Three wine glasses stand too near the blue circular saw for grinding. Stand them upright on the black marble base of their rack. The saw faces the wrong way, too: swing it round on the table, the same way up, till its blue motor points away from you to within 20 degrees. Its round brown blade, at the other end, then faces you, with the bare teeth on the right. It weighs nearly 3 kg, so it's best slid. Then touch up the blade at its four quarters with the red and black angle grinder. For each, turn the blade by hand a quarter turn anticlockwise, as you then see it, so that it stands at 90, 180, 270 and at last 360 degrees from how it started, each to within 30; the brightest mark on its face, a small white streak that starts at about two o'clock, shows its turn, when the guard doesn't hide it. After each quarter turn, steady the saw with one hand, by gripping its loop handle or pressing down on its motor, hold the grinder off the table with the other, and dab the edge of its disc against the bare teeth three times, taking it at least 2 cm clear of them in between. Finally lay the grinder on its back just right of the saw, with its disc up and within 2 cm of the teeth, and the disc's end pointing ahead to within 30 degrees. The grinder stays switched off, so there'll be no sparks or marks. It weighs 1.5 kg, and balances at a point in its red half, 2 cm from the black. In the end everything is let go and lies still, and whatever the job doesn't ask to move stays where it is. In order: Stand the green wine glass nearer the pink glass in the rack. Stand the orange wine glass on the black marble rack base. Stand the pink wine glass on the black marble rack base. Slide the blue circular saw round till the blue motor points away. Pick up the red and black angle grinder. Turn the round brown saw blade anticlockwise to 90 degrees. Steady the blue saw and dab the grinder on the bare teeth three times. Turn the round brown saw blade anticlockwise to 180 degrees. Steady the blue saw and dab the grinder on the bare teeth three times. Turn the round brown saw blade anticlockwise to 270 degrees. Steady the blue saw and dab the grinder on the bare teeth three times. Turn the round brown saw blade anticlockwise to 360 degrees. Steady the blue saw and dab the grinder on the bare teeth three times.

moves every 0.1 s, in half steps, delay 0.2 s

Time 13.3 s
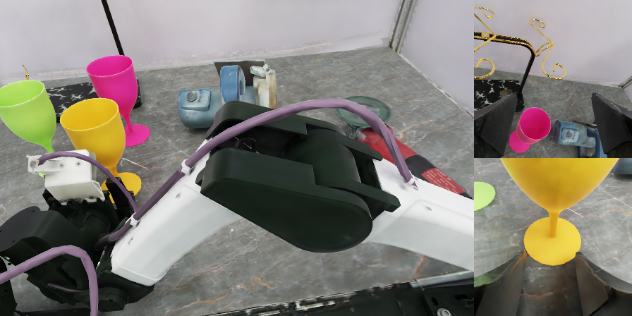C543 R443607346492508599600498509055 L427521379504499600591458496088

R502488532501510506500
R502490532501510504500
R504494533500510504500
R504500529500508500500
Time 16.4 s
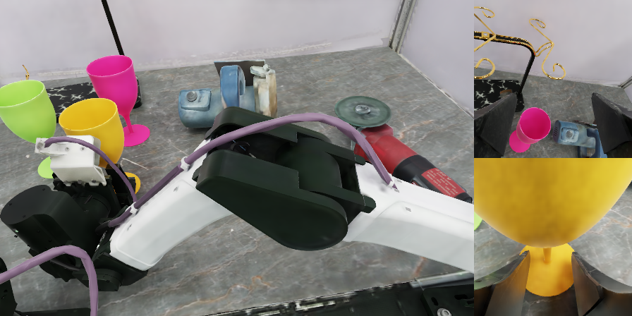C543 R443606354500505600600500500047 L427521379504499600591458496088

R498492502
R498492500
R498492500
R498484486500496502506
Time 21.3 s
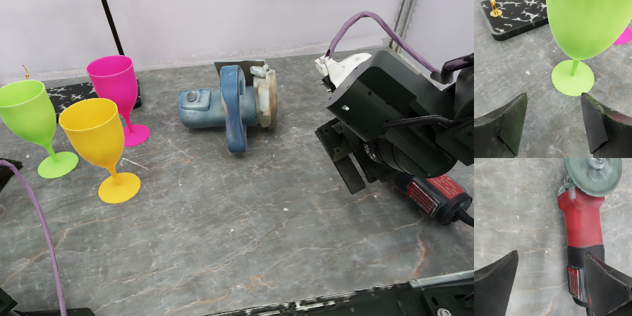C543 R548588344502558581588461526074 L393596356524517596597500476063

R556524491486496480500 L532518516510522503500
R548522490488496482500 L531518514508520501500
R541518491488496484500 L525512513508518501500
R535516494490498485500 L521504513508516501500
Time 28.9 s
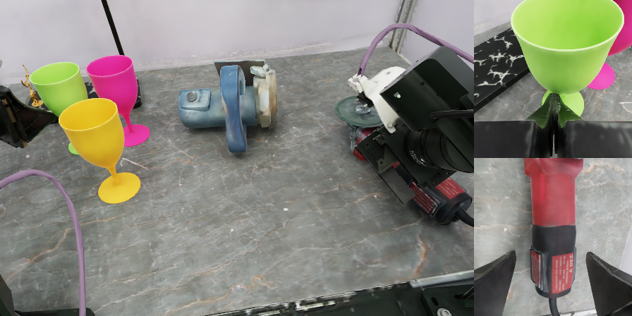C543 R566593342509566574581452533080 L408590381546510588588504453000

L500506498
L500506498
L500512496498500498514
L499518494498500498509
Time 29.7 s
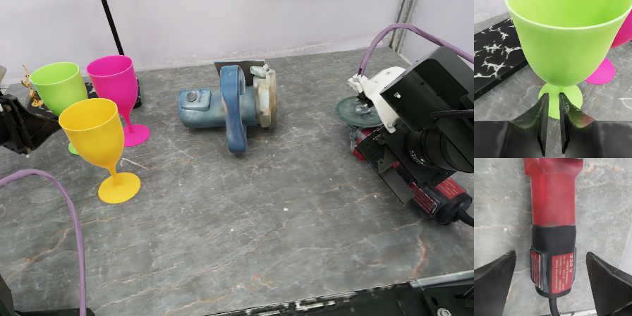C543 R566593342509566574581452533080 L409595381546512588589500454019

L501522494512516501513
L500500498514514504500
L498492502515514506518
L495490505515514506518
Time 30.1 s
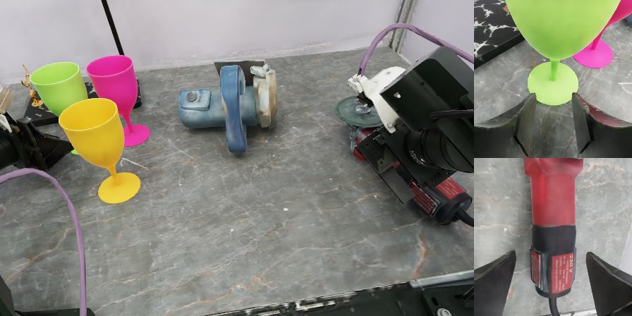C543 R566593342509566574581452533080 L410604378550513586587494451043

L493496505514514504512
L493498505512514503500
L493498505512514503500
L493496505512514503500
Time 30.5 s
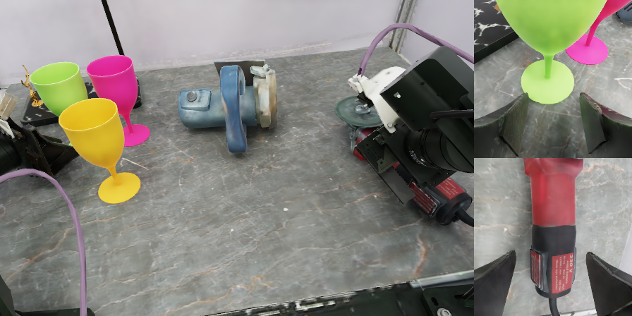C543 R566593342509566574581452533080 L411606378554512583584493446060

L493496505512512503500
L491492505512510503500
L491488505511506505500
L489484505511506505500
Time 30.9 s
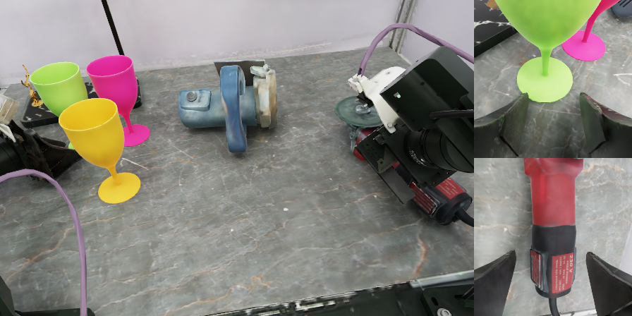C543 R566593342509566574581452533080 L412609378558510581582492443060

L487482504511504505500
L487484504511504505500
L487484504511504505500
L489488505509504505500
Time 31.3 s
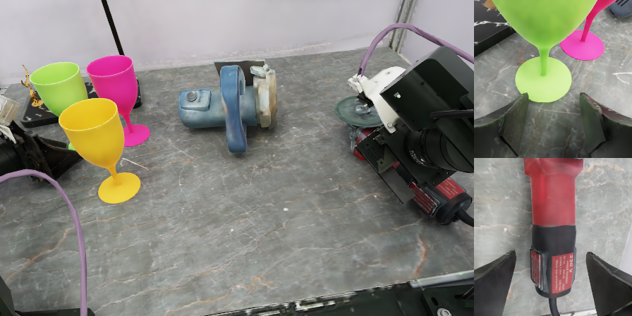C543 R566593342509566574581452533080 L412608378559510581581493442060

L496492503506502503500
hold
hold
hold
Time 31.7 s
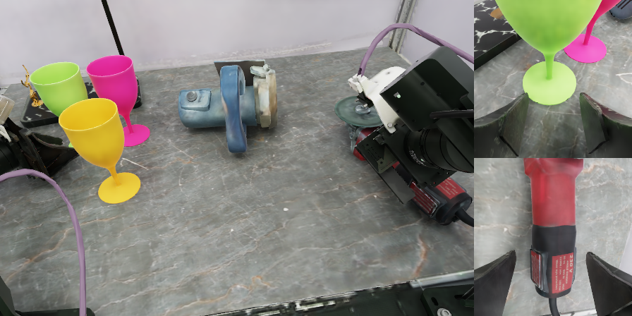C543 R566593342509566574581452533080 L411607379559507580580497441060

hold
hold
hold
L500500500500500500500
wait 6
L505500507
L508500515
L515500528500500500494
L518500536500498500494
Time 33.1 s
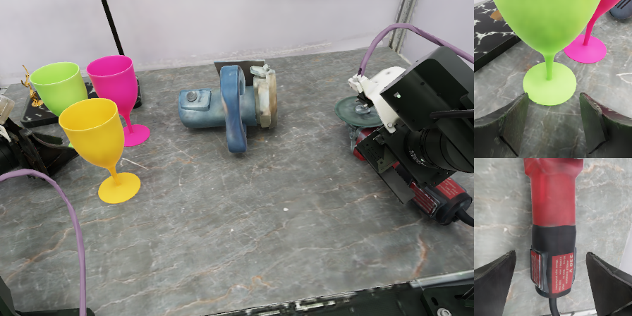C543 R566593342509566574581452533080 L411606379560507580580498440060

L519498539
L512498532
L506498529
L505496527
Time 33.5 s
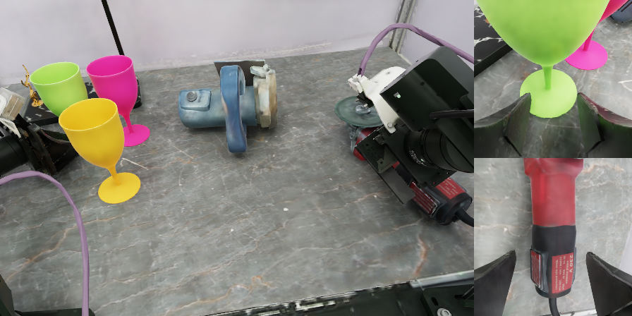C543 R566593342509566574581452533080 L414607382561507579579498439055

L509498527
L511498526
L509498525
L507498523
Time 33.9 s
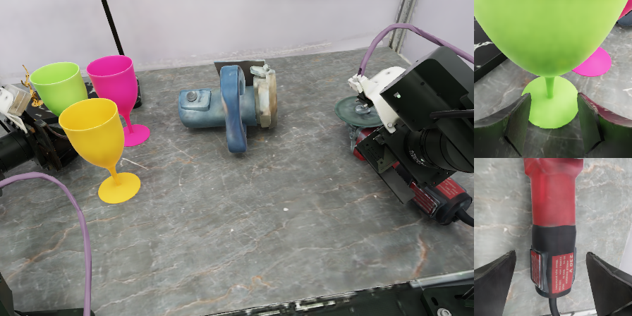C543 R566593342509566574581452533080 L415607385560507579580498440055

L504496519500496502474
L500496514500496502474
L499498510500496502482
L499498510
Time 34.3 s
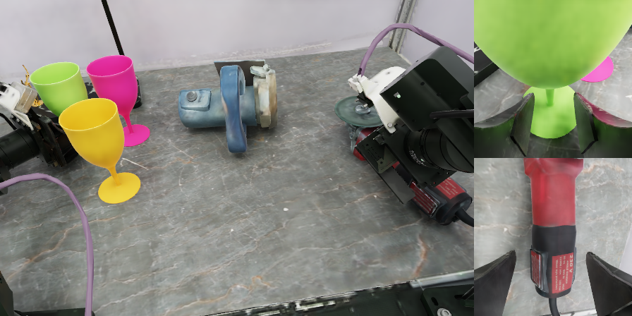C543 R566593342509566574581452533080 L416607387560507580580498440038

L499496508
L499498508
L501496508
L501496506500500500471
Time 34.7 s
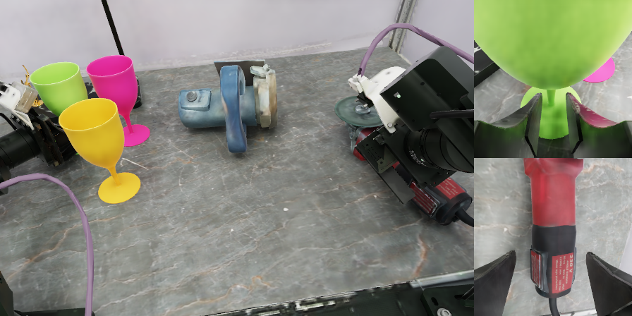C543 R566593342509566574581452533080 L416607387559507580580498441029

L500496504500500500471
L498496502502500500483
L500496500502500500493
L500496500502500500493
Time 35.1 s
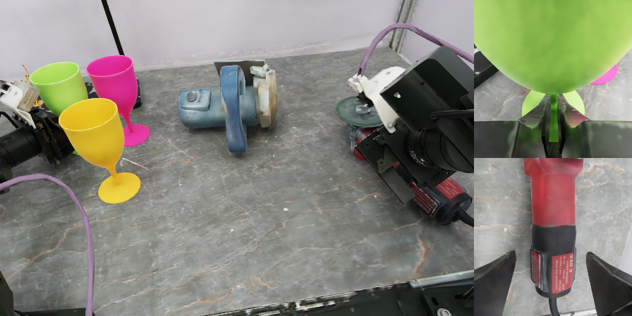C543 R566593342509566574581452533080 L416607388559508580581498441008

L498496500502500500493
hold
hold
hold
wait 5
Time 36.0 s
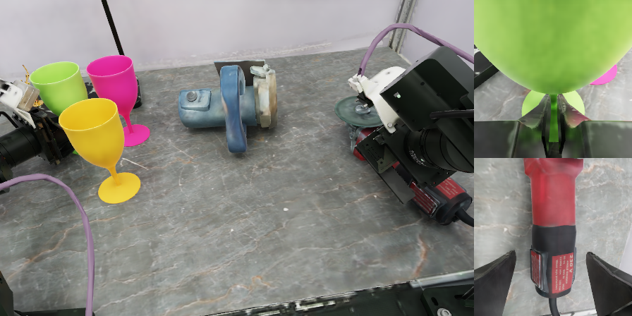C543 R566593342509566574581452533080 L416607388559508580581498441008

hold
hold
hold
L498488498
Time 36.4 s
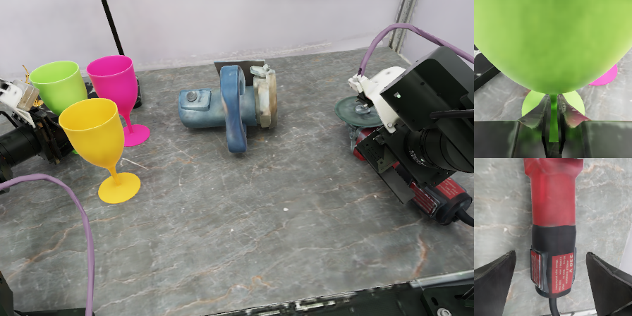C543 R566593342509566574581452533080 L416607388559507580581499441008

L496476498
L490444497
L485418494
L481420490494494499493
L481436488490488499493
L481486488482474498493
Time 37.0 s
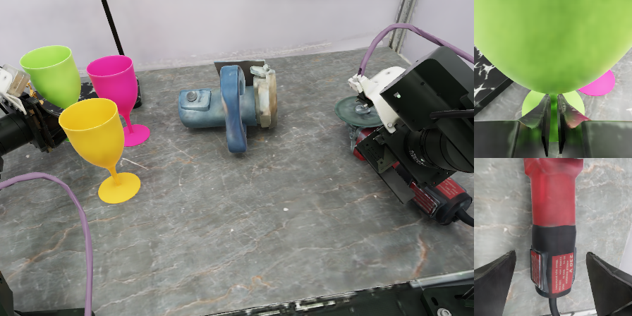C543 R566593342509566574581452533080 L415599389559506581581502441008

L477526489474462497493
L470550500470450498493
L462552511471444503493
L461534541479442503493
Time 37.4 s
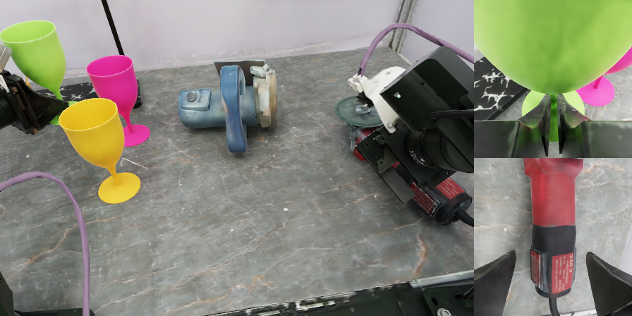C543 R566593342509566574581452533080 L412588388550507586586502449008

L458522559485440504493
L460510578492442501493
L458498592498444500493
L458498592500448498493
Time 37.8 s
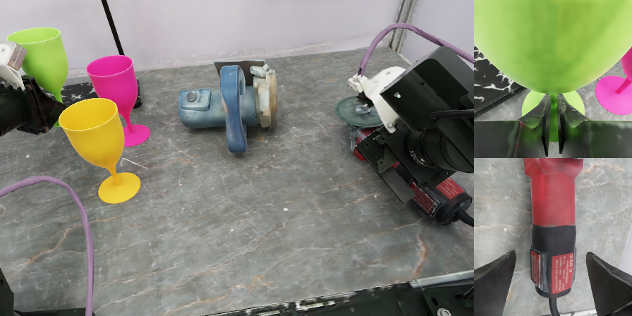C543 R566593342509566574581452533080 L408592393528515595596501471008

L463498588504452497493
L467496589507456495493
L471490591511460495493
L474492594513464496493
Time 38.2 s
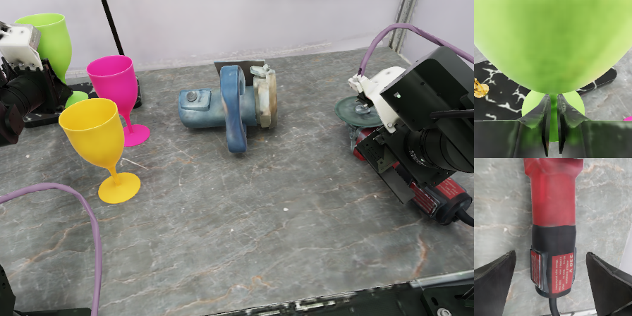C543 R566593342509566574581452533080 L406590405511514598599501488008

L474496594513468496493
L477500574510474497493
L478510566508480499493
L481516556506486499493
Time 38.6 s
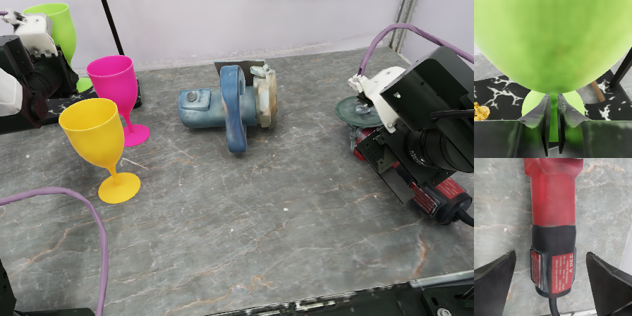C543 R566593342509566574581452533080 L404590421496510599600499504008

L485520557504490500493
L491518539504494500493
L496516532
L498516530
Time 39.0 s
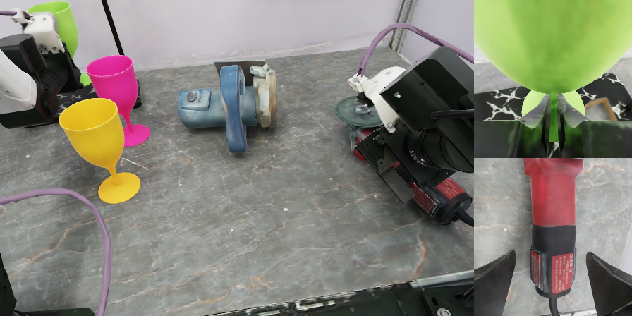C543 R566593342509566574581452533080 L401592429491508599600499509008

L496516532
L498516530
L499518524
L499518522
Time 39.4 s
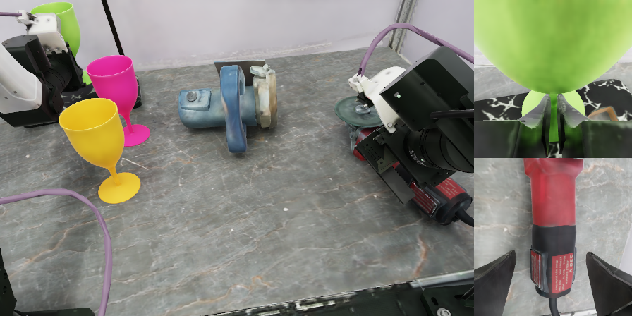C543 R566593342509566574581452533080 L400594433491507599600499509008

L499520522
L499522522
L500520518
L501518512
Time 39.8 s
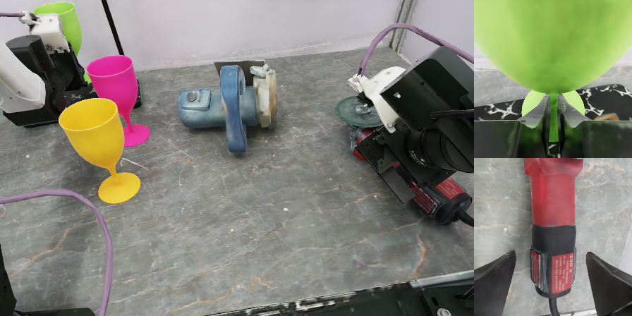C543 R566593342509566574581452533080 L400595436491506599600499509008

L501516506
L501516506
L501516506
L501514504
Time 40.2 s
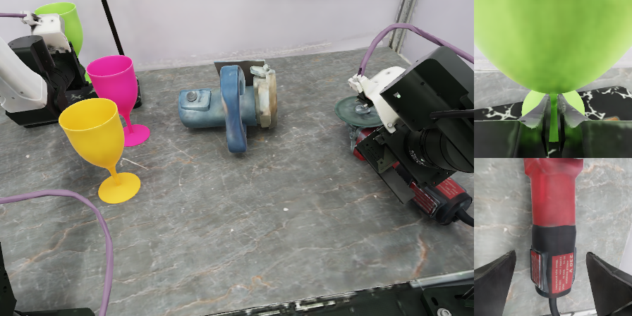C543 R566593342509566574581452533080 L400595437491505599600499509008

L500512502
L498504500
hold
hold
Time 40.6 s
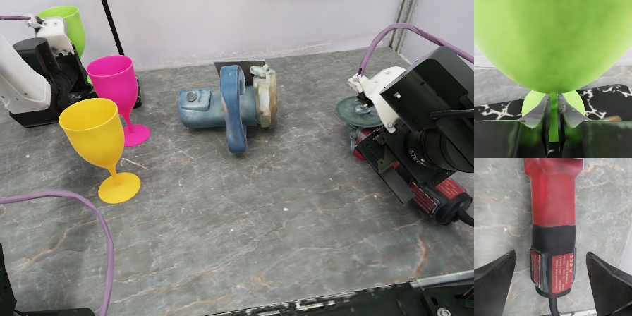C543 R566593342509566574581452533080 L400597438489507599599499511008

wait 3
L500506500
L500514500
L500520500
L500522500
L500510502504500500509
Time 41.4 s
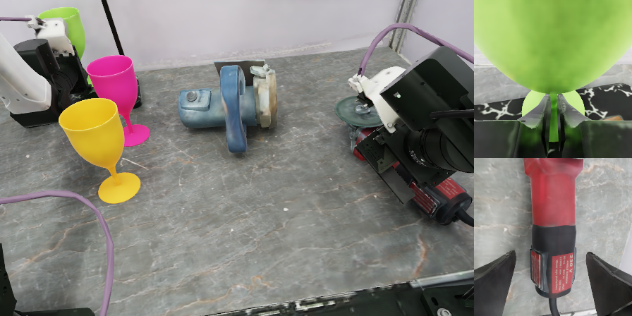C543 R566593342509566574581452533080 L400599437489508599599499511008

L500496502506500501500
L500492502506500501538
L500492502506500501537
L500494502504500500527
